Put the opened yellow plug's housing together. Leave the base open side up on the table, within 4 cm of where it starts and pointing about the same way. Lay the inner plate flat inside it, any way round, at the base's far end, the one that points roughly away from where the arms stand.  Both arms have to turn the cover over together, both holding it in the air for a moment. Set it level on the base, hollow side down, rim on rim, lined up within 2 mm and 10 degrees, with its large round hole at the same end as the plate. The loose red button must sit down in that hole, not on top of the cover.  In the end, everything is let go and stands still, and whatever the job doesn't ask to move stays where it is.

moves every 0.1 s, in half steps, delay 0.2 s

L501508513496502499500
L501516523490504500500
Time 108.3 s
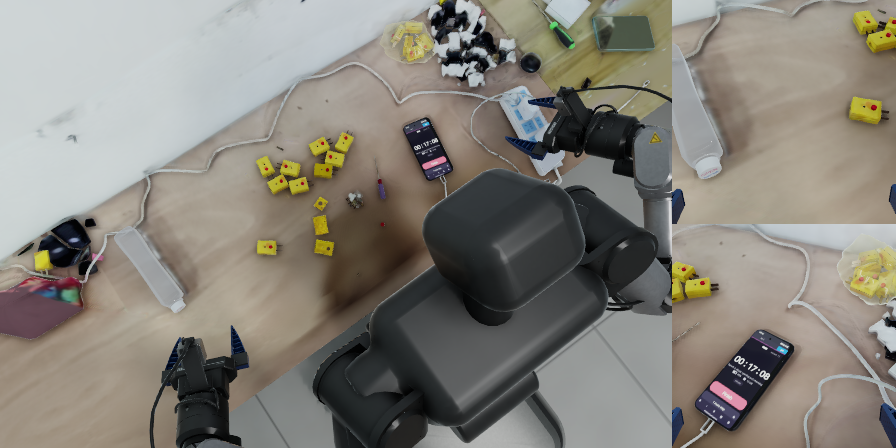C577 R602774371431557544555504583101e650745277 L436774256483559579598499522101e505751182

L504528547482510502500e452470481
L506538565473514501500e424460479
L515558584462520498500
L511562603458524500500
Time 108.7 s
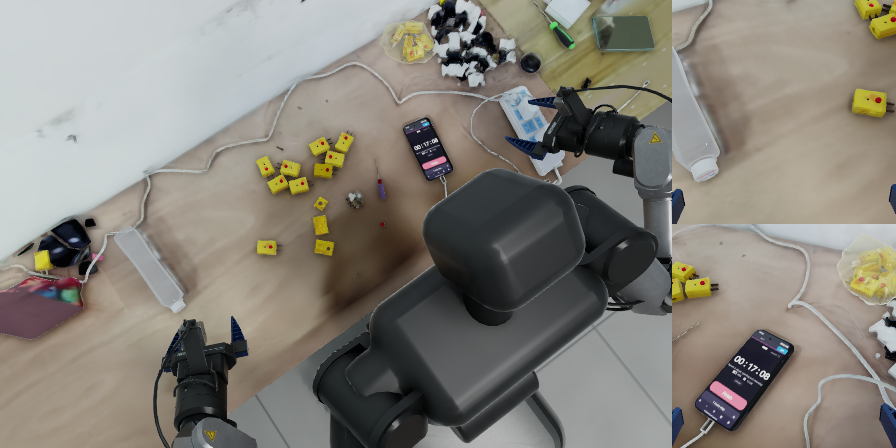C577 R602774371431557544555504583101e650745277 L436779263485567573598501518101e498748181

L514562612457526502500e338464575
L512564613457526502500e341456606
L511564603457526502500
L506558599458524500500
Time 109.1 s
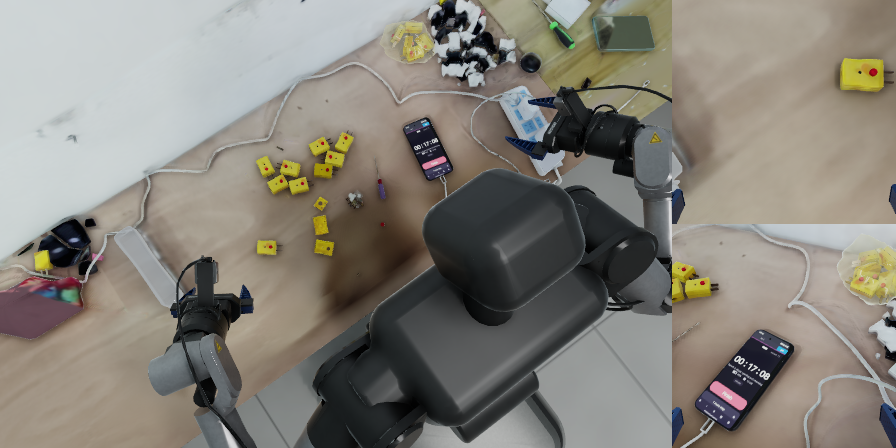C577 R602774371431557544555504583101e650745277 L438793283496586551600503503101e471743192

L516554604463522501500e434490671
L528552607464522502500e464488677
L550546593471526504488
L573538588481526503488
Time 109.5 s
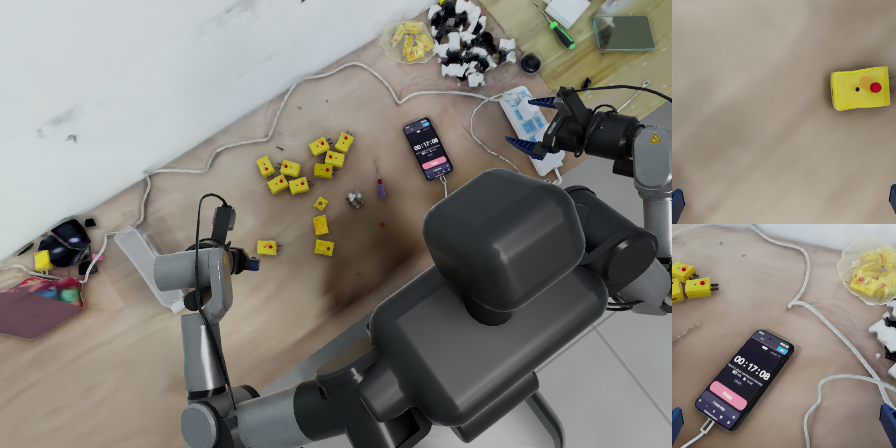C577 R602774371431557544555504583101e650745277 L441806303502597523599501486101e453740223

L589532572486524502480
L597526563491522503486e522496584
L603526562493524503479e528494583
L607528563493526503485
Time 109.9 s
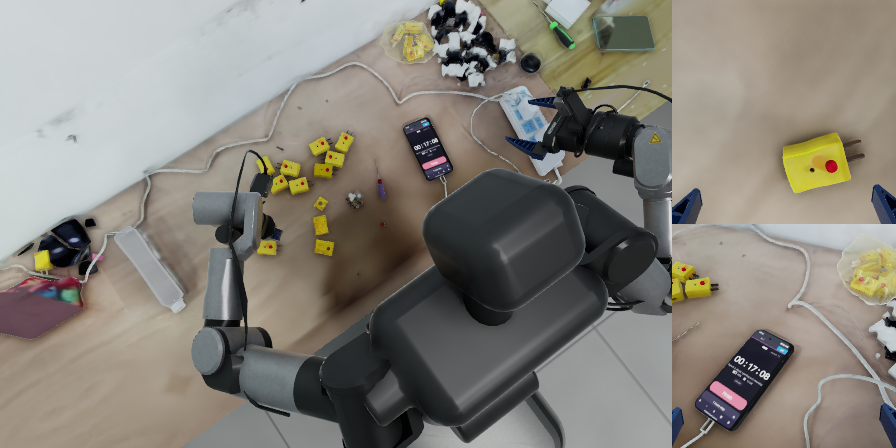C577 R602774371431557544555504583101e650745277 L457815319502600509595500470081e456742250

L611528565492526504478
L609528564492524504485
L593522555495520504483e560482581
L577518547496518502490e554476569
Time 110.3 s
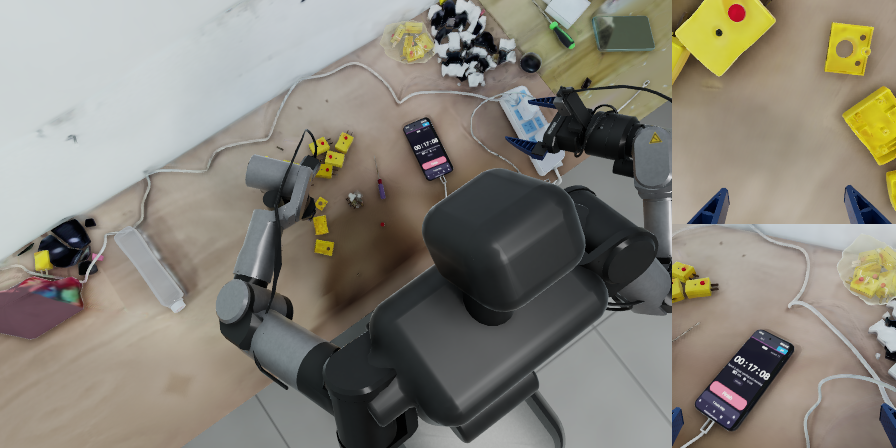C577 R602774371431557544555504583101e650745277 L479821332501600503588500453054e466742268

L547512530498514503491
L537508521499508502495
L515504510
L505500506e504488512
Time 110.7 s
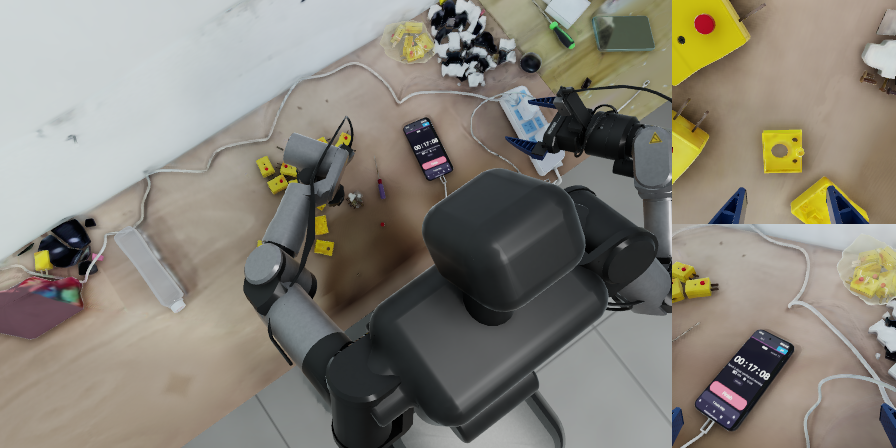C577 R602774371431557544555504583101e650745277 L493824340500600500583500444038e477739280

Le498488506
L496500499
hold
hold
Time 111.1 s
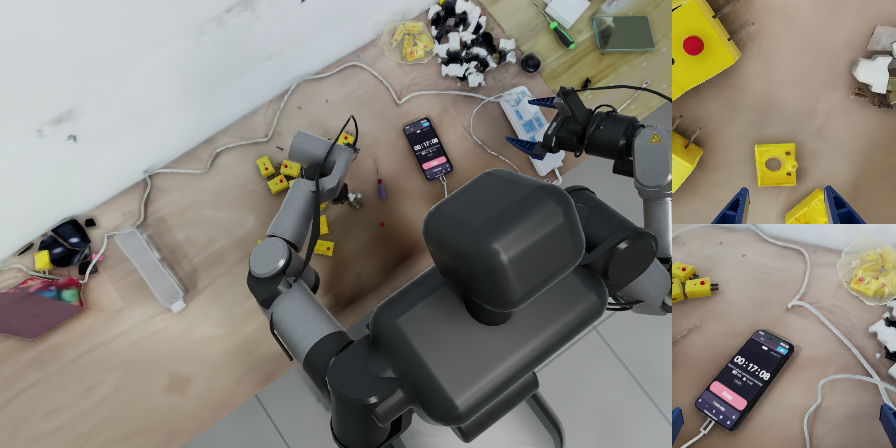C577 R602774371431557544555504583101e650745277 L495825341500600500582500443037e478738282

hold
L497504500
L496510499
L493522495
L492532494497498500500e504494508
L495538494e509494511
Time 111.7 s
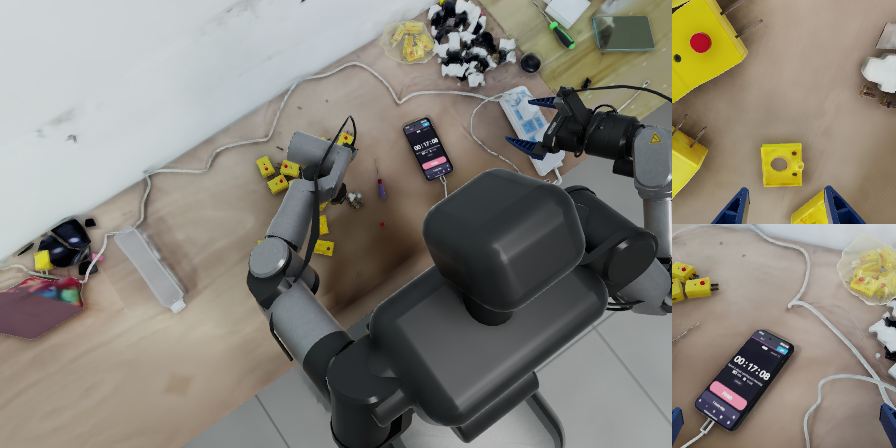C577 R602774371431557544555504583101e650745277 L494826341500600500582500443037e478738282

L491534499
L498528499
L502522497
L504514498
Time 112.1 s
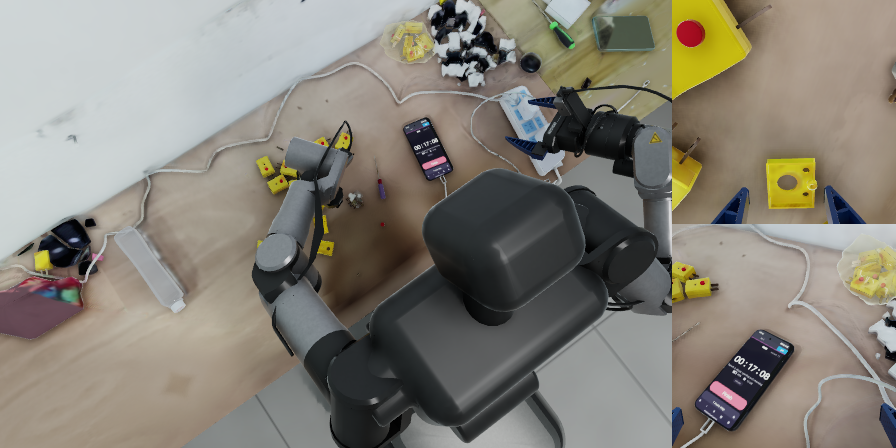C577 R602774371431557544555504583101e650745277 L492833340499600499583500444037e480738283

L504508498
L503504500
Le494492501
L501502498500500500479e493492503
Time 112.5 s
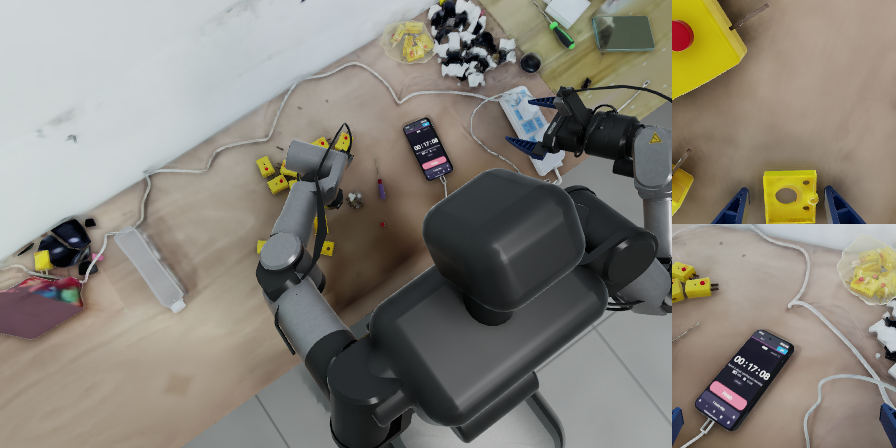C577 R602774371431557544555504583101e650745277 L492835340499600499583500444037e482739284

L497498500502500501479
L500500500500500500489
L501502498500500500493
L501500498500500500493
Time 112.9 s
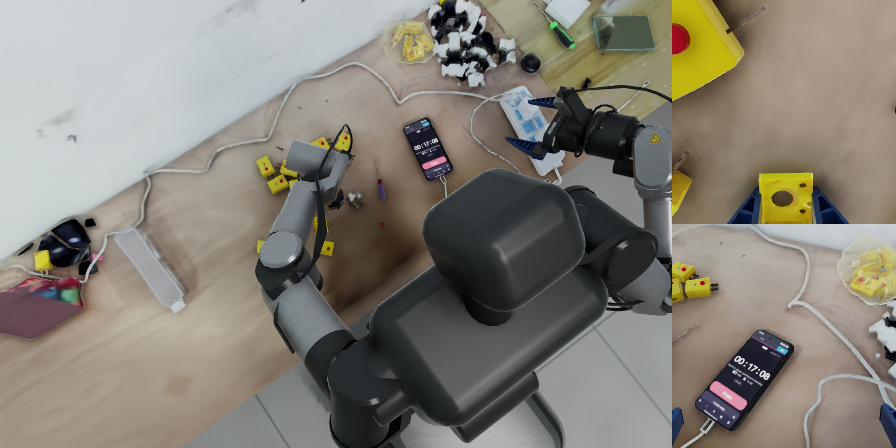C577 R602774371431557544555504583101e650745277 L492835340499600500583500444023e481738284

L501500498500500500493
hold
hold
hold
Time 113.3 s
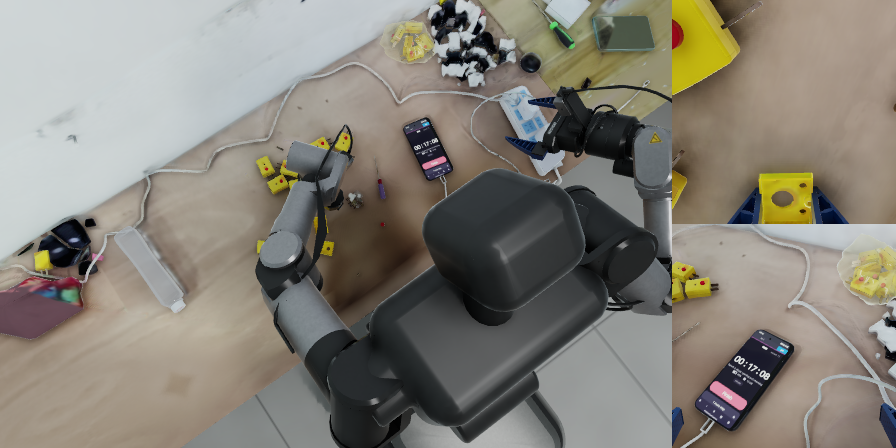C577 R602774371431557544555504583101e650745277 L492836340499600499583500444023e481738284

hold
L499494502
L499490502
L500482500
L501474498
L501472496500512500490
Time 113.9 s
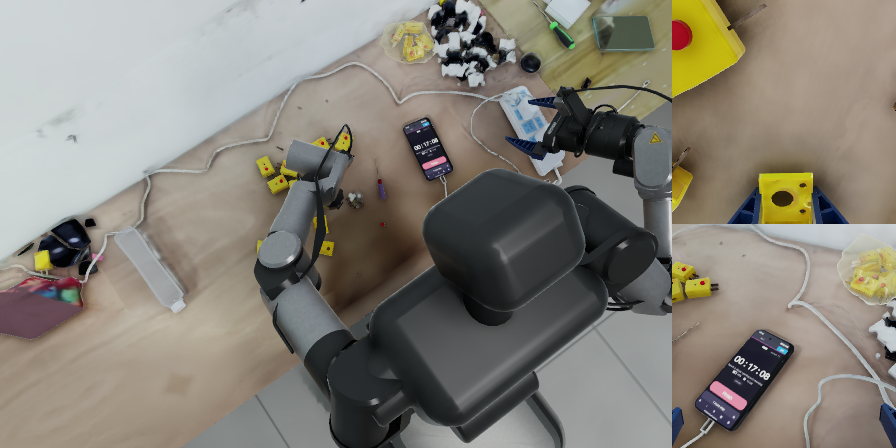C577 R602774371431557544555504583101e650745277 L492834340499600499583500444023e480737284

L500472490500522500490
L498480479500534500490e465478490
L497488473500546500504e462478488
L494494467499558502500
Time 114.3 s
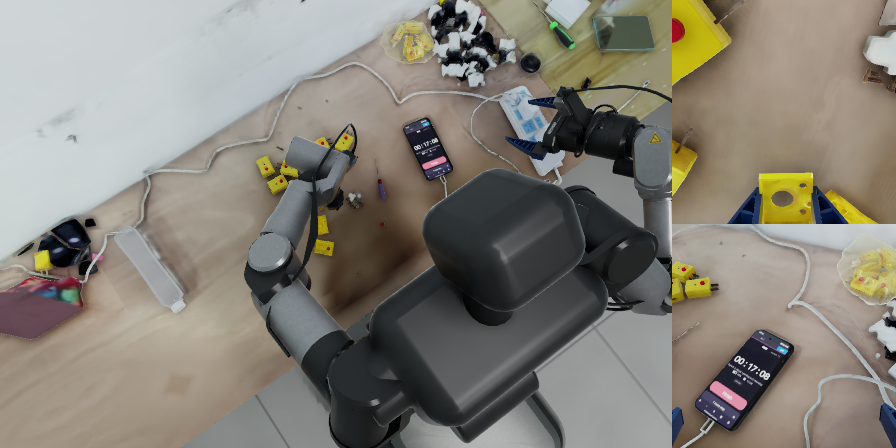C577 R602774371431557544555504583101e650745277 L493829338500600500576500435023e475735282

L497496462500564500490
L498498464500558500490
L496500468500550500504
L498500479500536500500
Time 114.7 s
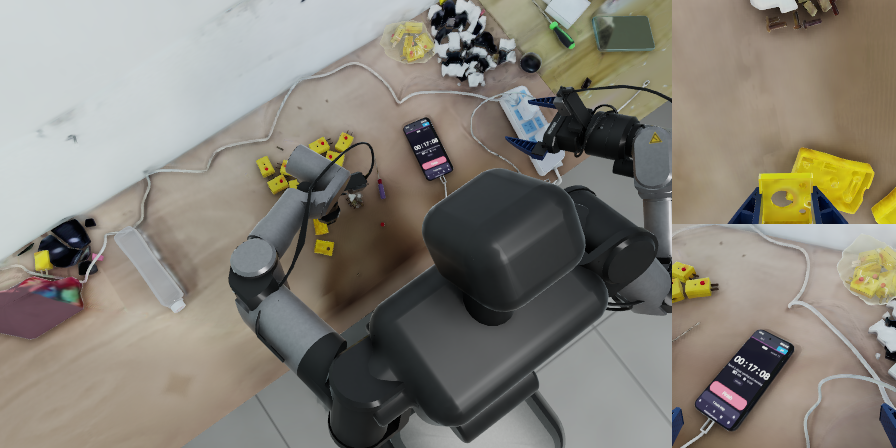C577 R602774371431557544555504583101e650745277 L492827331499600500541500409023e468732279

L496502485499522502490
L500502493500510500490
L500500497500502500504
hold
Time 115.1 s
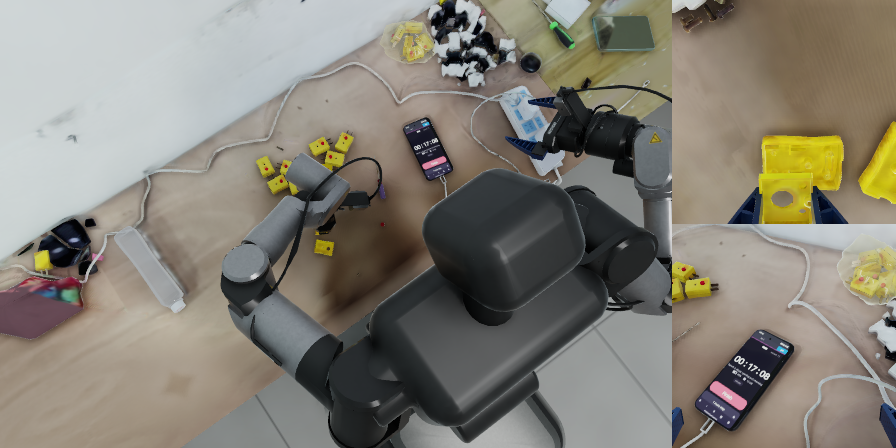C577 R602774371431557544555504583101e650745277 L492827327499600500519500402023e465731276

L500500500500500500490
hold
L500504500500500500504
L500508500500500500490
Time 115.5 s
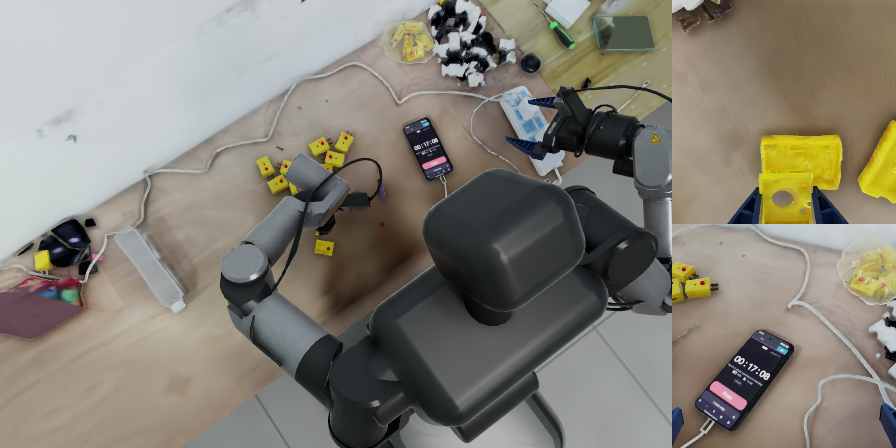C577 R602774371431557544555504583101e650745277 L492827327500600500518500402023e465730276

L500514500500500500493
L503520500500500500493
L502522497500498500493
L502522497
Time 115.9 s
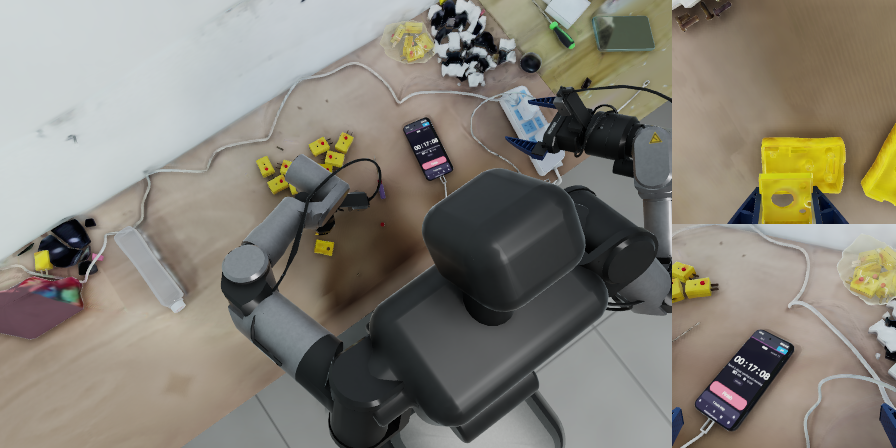C577 R602774371431557544555504583101e650745277 L491829327500600500519500402023e465731276

L501518498
L503514500
L503508500
L503504500
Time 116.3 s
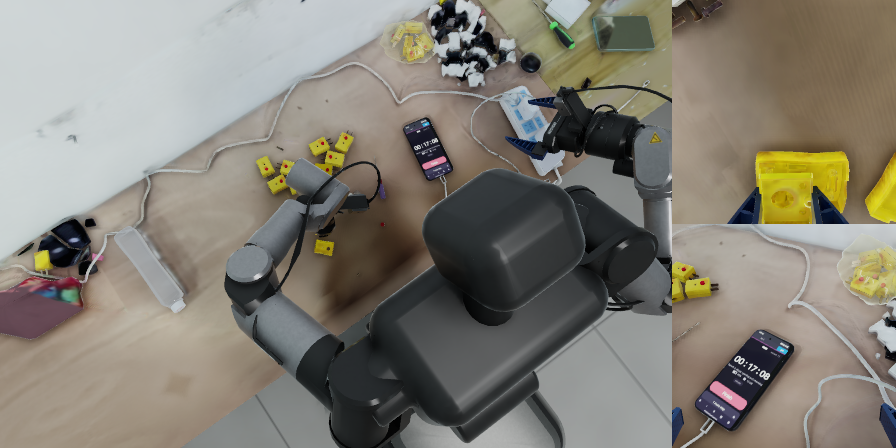C577 R602774371431557544555504583101e650745277 L491832327500600500520500402023e466733276

hold
L502502501500504500490
hold
L503502500500502500504
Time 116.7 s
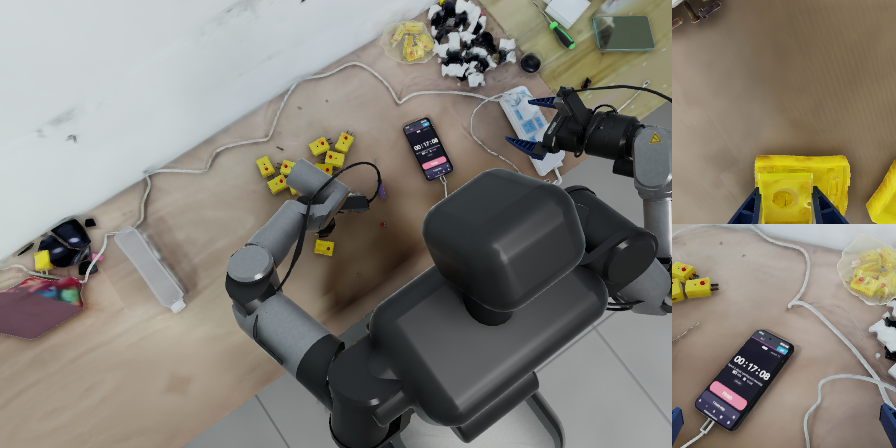C577 R602774371431557544555504583101e650745277 L492833327500600500519500402023e467734276

L500502500500500500490
L500502500500500500493
L500500500500502500493e501492506
L500500500500502500493e499492504
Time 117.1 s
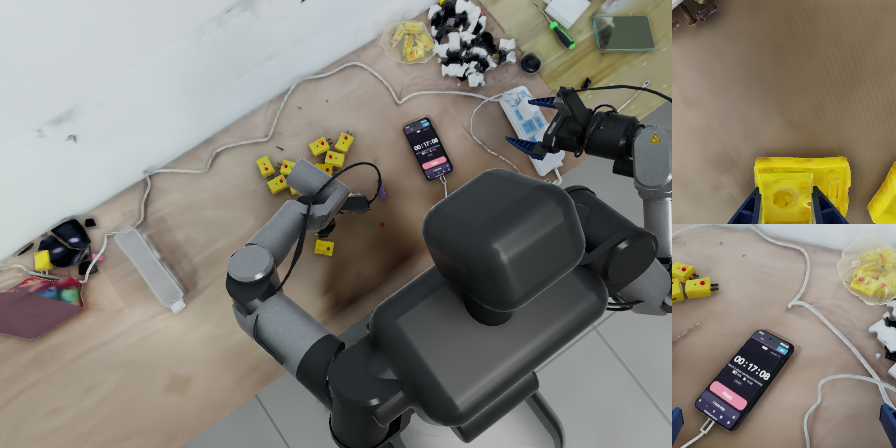C577 R602774371431557544555504583101e650745277 L492833327500600500518500402023e467734276

hold
hold
hold
L500500500500500500514
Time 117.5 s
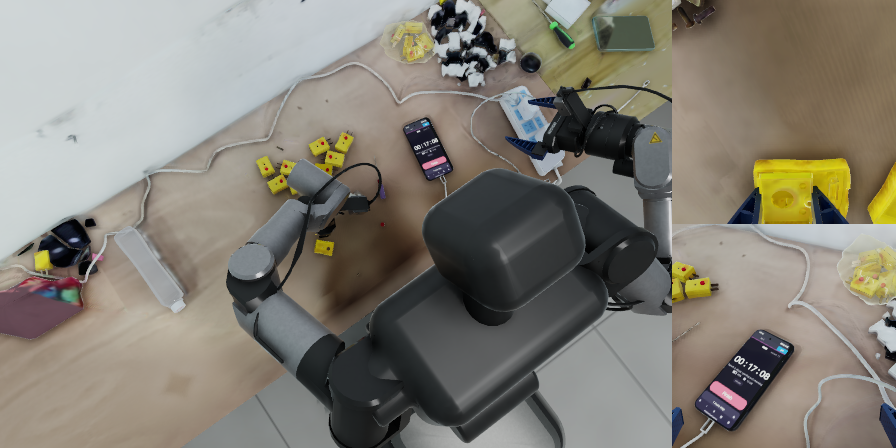C577 R602774371431557544555504583101e650745277 L492833327499600500517500402023e467733276

L500500500500500500507
hold
hold
hold
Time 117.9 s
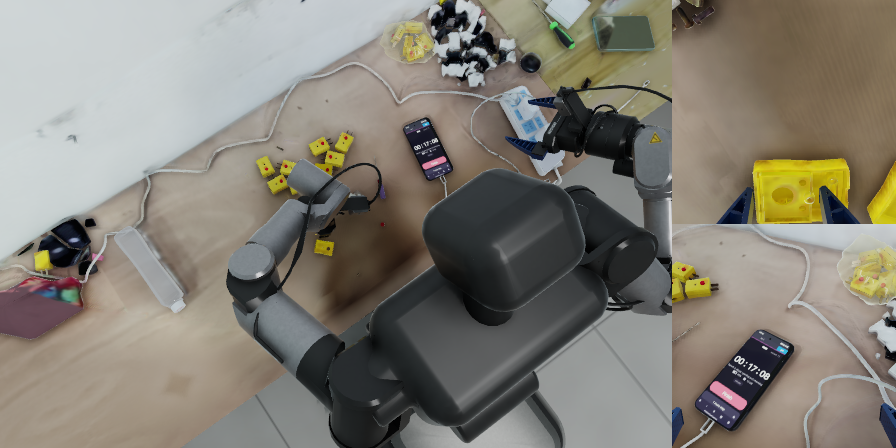C577 R602774371431557544555504583101e650745277 L492833327500600500517500402031e467733276

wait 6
L500494500
L500488500
L510478500
L523472499
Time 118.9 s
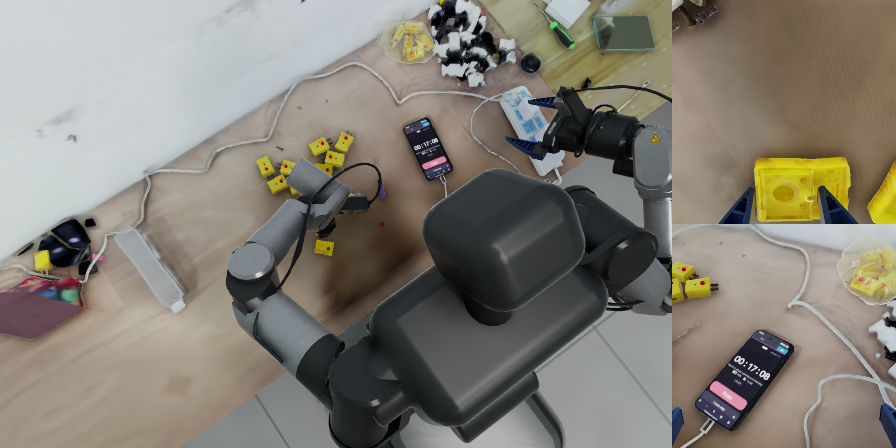C577 R602774371431557544555504583101e650745277 L492833327500600500518500402030e467732277

L546476500
L564482499502500497500
L586490499503502495495
L594496498502504497495
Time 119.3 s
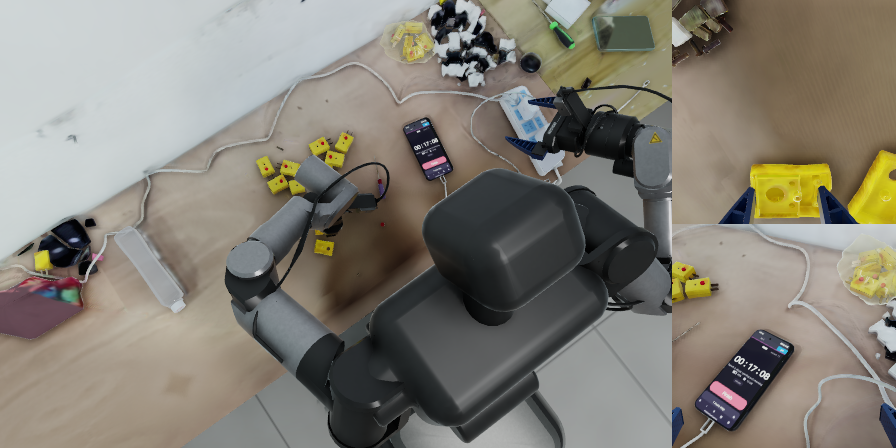C577 R602774371431557544555504583101e650745277 L498828326500600500519500402030e467731278

L602498498501504496495
L600500497
L587500497502502497500
L574500498
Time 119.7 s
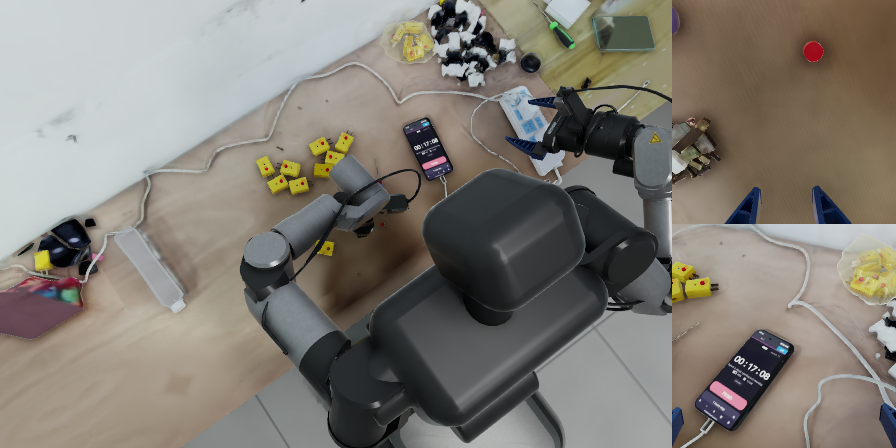C577 R602774371431557544555504583101e650745277 L517827326503600501519501402025e474733282

L550500498e528492519
L536500498e519486518
L512500501
L507500500
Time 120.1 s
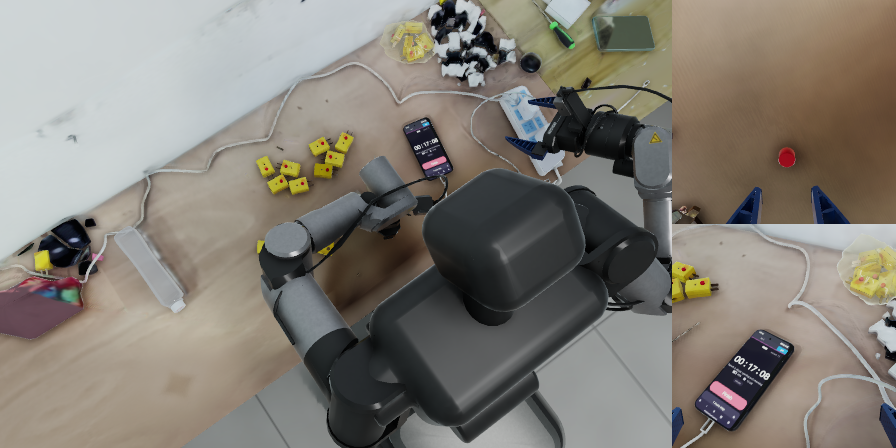C577 R602774371431557544555504583101e650745277 L531827325505600502518501402024e481734286

hold
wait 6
L500504500
L500508500
L500518500499500502500
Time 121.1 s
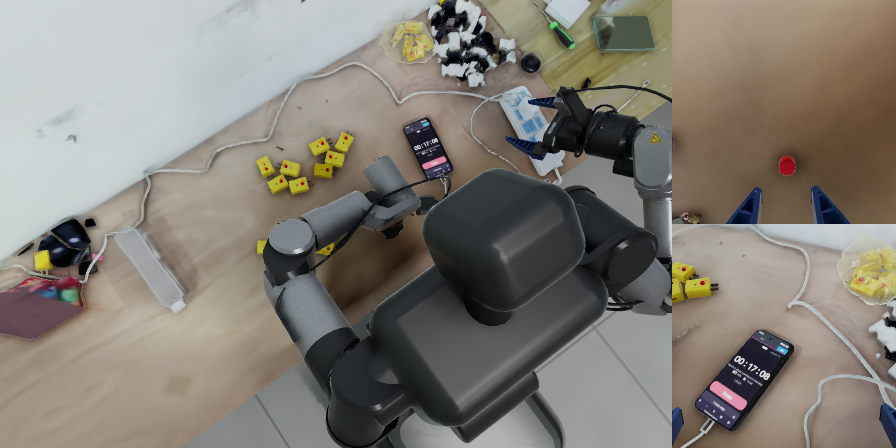C577 R602774371431557544555504583101e650745277 L532827325504600502518501402024e483733287

L500524497
L500526497498500503500
L498526499e518504505
L501522498
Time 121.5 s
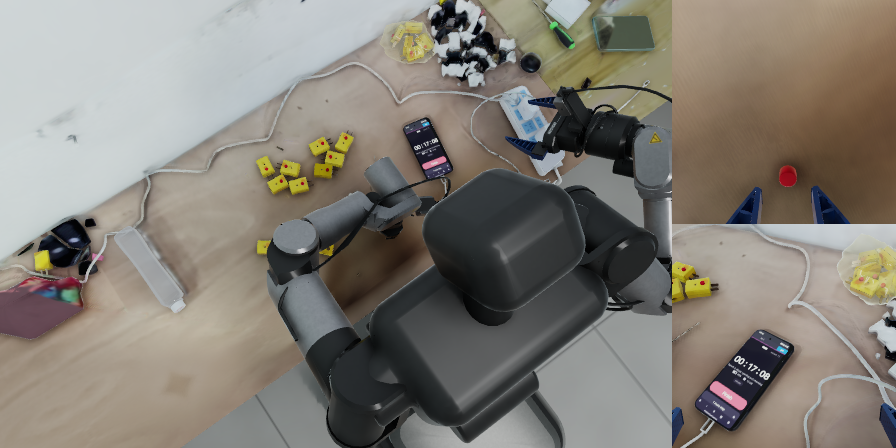C577 R602774371431557544555504583101e650745277 L532831326503600501518501402024e484734287

L498516499
L500510500
L500506500
hold
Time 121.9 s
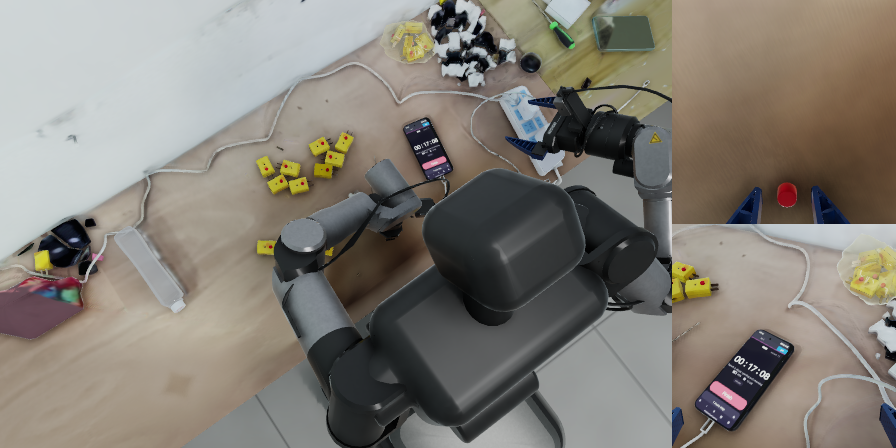C577 R602774371431557544555504583101e650745277 L532834325502600501518500402024e487735288

hold
L500502500502500501481
L500502500502500501481
L501500498500502500492
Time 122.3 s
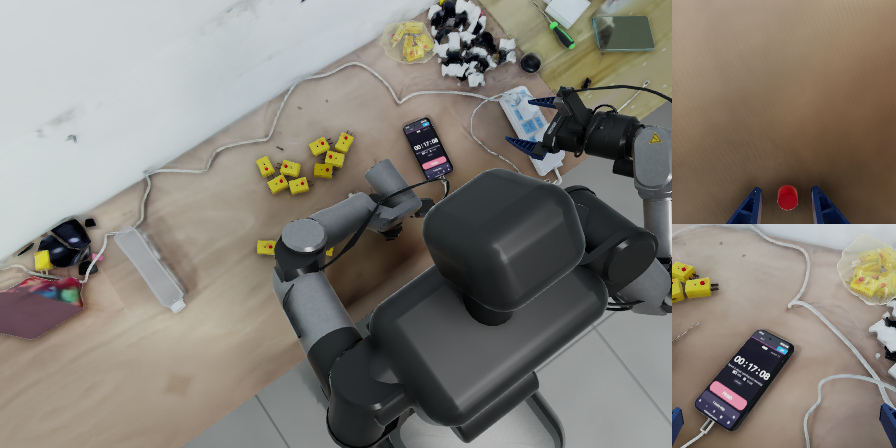C577 R602774371431557544555504583101e650745277 L532835326502600501518501402019e487736288

hold
hold
hold
hold
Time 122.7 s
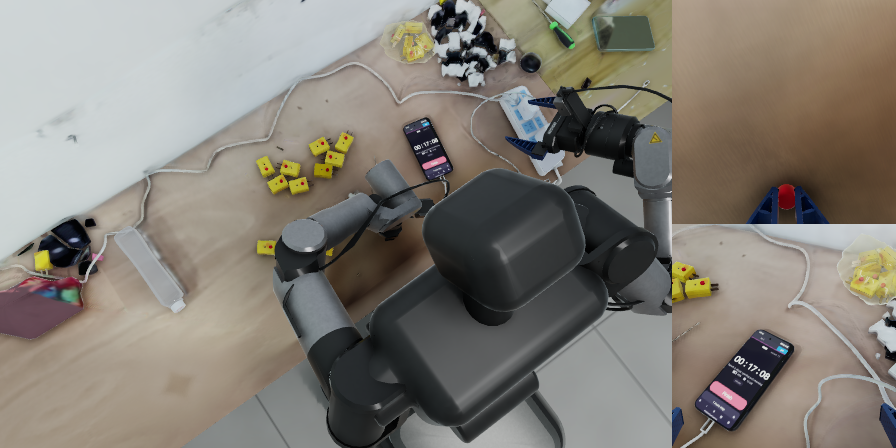C577 R602774371431557544555504583101e650745277 L532835326502600501517501402008e487736288

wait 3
L500496500
L500492500
L497482500
L493474503
L479472505
L464472506
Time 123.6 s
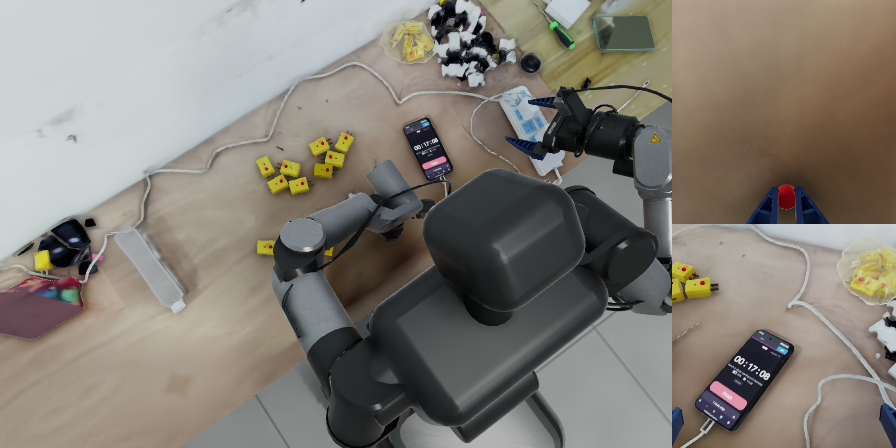C577 R602774371431557544555504583101e650745277 L532833325502600501517501401008e485735288

L438480508
L425488506
L415494507
L415496507
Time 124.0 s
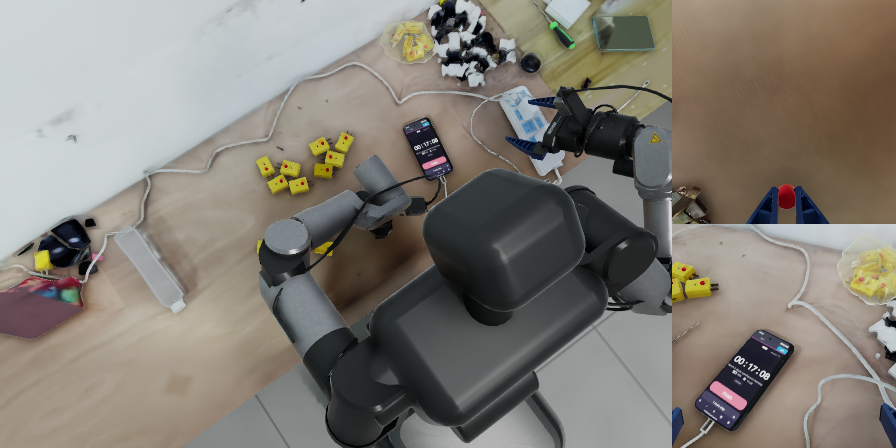C577 R602774371431557544555504583101e650745277 L523828326502600501516501401008e479731286

L411496506
L407496508
L417498508
L428498506
